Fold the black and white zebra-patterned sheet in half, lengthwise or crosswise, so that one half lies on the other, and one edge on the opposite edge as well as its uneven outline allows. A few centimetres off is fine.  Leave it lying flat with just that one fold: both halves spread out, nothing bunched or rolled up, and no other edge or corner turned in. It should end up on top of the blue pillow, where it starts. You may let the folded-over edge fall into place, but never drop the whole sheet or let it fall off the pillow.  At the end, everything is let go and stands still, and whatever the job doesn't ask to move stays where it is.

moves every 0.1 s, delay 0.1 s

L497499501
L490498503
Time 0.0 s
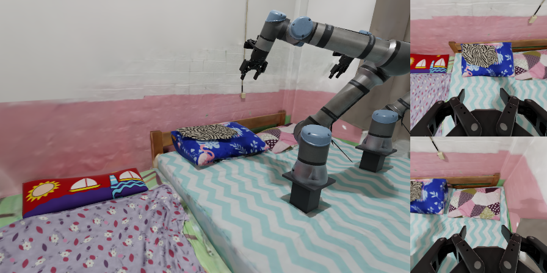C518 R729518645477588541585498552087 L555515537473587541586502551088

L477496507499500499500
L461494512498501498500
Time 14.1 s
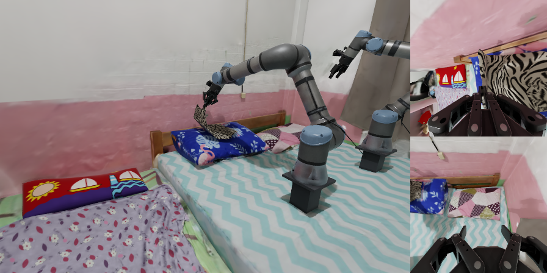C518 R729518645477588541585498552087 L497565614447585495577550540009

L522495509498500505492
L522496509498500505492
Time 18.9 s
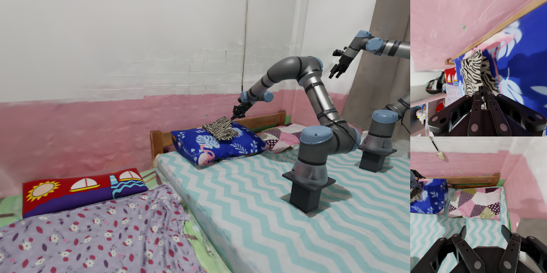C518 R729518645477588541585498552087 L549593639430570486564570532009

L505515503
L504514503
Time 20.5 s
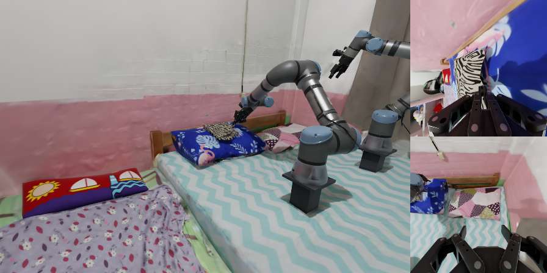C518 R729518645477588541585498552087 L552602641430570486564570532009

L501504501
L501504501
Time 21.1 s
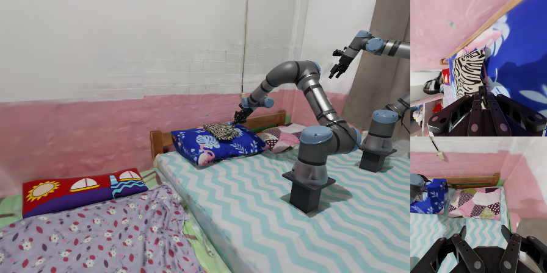C518 R729518645477588541585498552087 L552603641430570486564570532009

L501503500
L501502500
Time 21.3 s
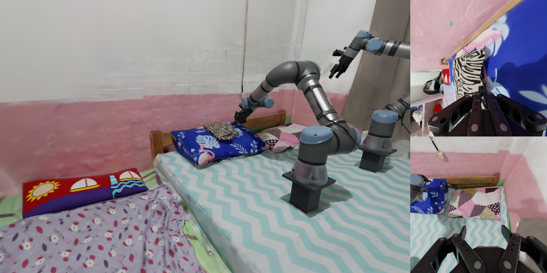C518 R729518645477588541585498552087 L553604641430570486564570532009

hold
hold
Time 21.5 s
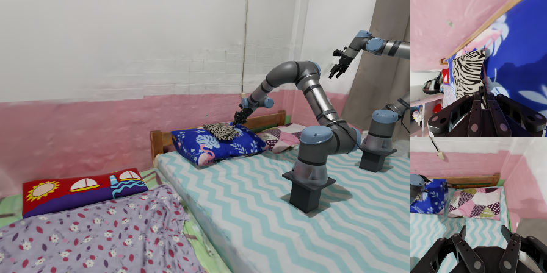C518 R729518645477588541585498552087 L553604641430570486564570532009

hold
L500500500499501500521
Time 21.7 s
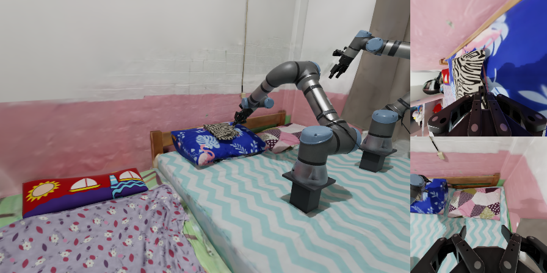C518 R729518645477588541585498552087 L553604641430570486564570532009

L500500500499501500521
L500500500499500500521
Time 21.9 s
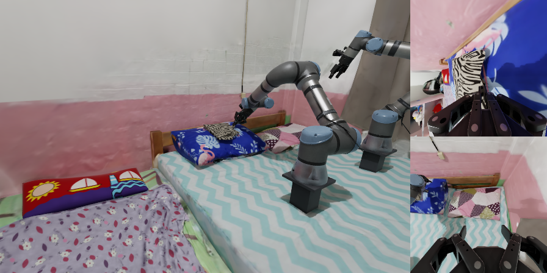C518 R729518645477588541585498552087 L553604641430570486564570532009

L500500500499500500521
L500500500500500500515
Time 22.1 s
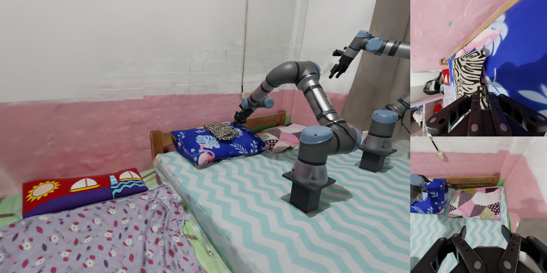C518 R729518645477588541585498552087 L553604641430570486564571531022

hold
hold
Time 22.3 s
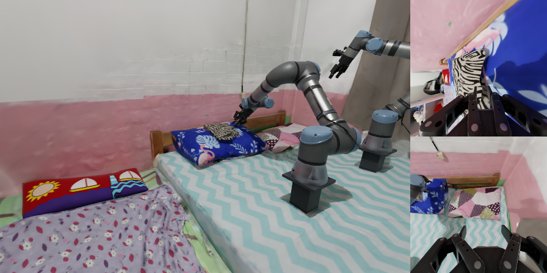C518 R729518645477588541585498552087 L553604641430570486564571531030

hold
hold
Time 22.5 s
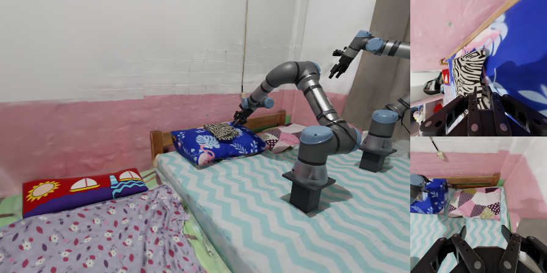C518 R729518645477588541585498552087 L553604641430570486564571531030

hold
hold
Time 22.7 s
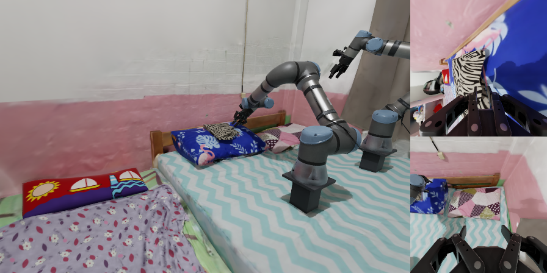C518 R729518645477588541585498552087 L553604641430570486564571531030

hold
L503494500
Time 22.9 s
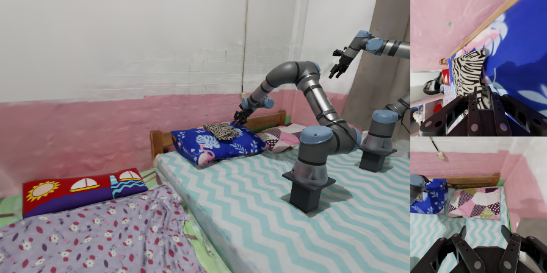C518 R729518645477588541585498552087 L553604641430570486564571531030

L506489501
L510484502
L512481503
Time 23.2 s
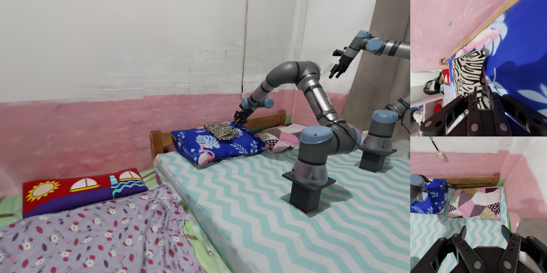C518 R729518645477588541585498552087 L553604641430570486564571531030

L513479503
L514478503
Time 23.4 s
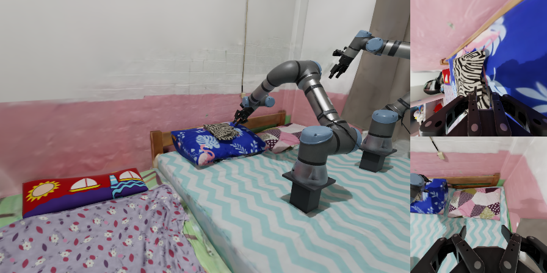C518 R729518645477588541585498552087 L555602641430570486564571531030

L514478503
L513480503
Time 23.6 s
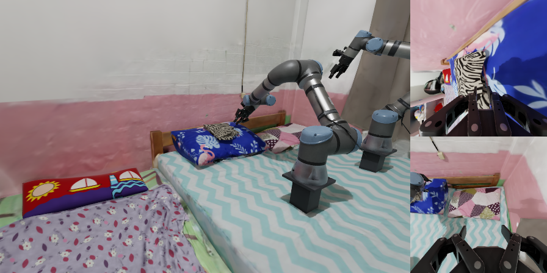C518 R729518645477588541585498552087 L556599642430570486564570531030

L511479503500500500540
L510478503500500500540
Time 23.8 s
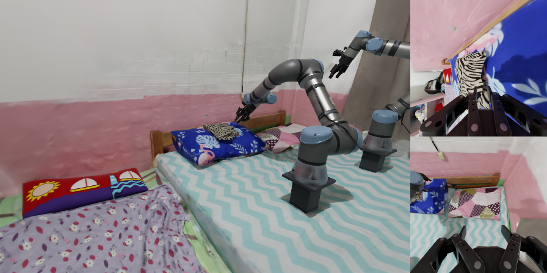C518 R729518645477588541585498552087 L558597642430570486564570531030

L508476502500500500540
L508475502500500500540
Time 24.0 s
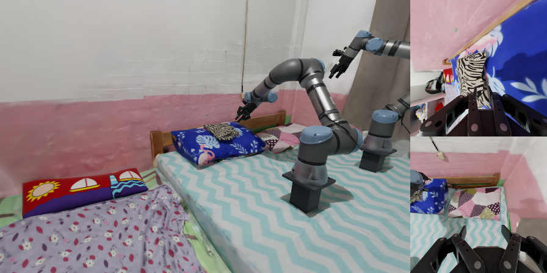C518 R729518645477588541585498552087 L559595642430570486564570531035

L507475502500500500535
L507474502500500500521
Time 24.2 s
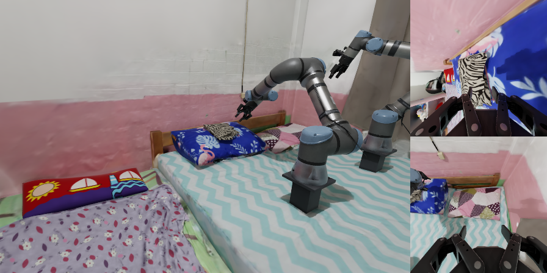C518 R729518645477588541585498552087 L560592642430570486564570531061

L507474502500500500507
L507477502500500500506
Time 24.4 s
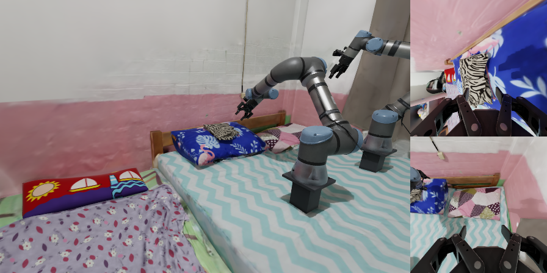C518 R729518645477588541585498552087 L561589642430570486564570531071

L505482502
L503488501
